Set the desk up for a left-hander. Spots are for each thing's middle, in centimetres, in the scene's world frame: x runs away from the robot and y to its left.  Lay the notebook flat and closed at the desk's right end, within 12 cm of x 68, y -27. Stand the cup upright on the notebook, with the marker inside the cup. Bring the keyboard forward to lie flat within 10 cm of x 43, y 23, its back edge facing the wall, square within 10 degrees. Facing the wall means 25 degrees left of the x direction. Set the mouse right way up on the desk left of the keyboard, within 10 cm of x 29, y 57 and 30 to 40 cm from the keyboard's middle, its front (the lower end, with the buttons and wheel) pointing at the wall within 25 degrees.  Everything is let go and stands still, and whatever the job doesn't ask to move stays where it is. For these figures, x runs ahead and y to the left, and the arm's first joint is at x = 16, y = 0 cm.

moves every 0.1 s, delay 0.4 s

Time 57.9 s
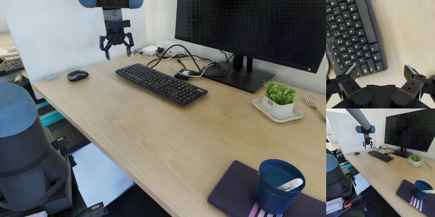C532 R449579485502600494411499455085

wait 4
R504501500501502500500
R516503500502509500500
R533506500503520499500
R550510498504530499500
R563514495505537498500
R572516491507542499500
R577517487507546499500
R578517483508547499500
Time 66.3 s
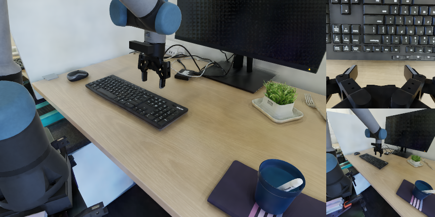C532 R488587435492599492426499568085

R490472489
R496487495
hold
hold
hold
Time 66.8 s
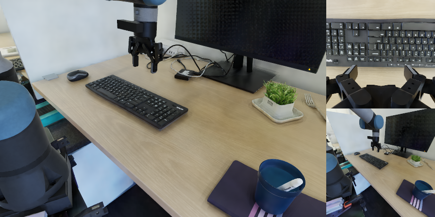C532 R480568428492599493426499568085

hold
hold
hold
hold
hold
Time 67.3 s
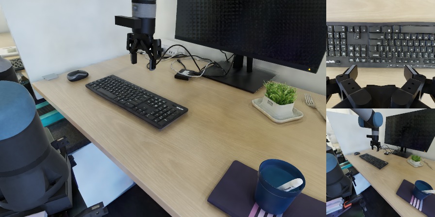C532 R481567428492599492426499567085

hold
hold
hold
hold
hold
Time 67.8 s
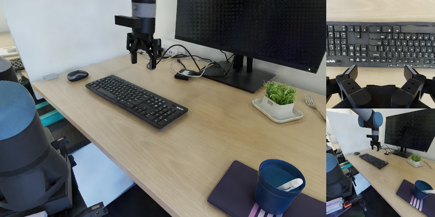C532 R481567428493599493426500567085

done
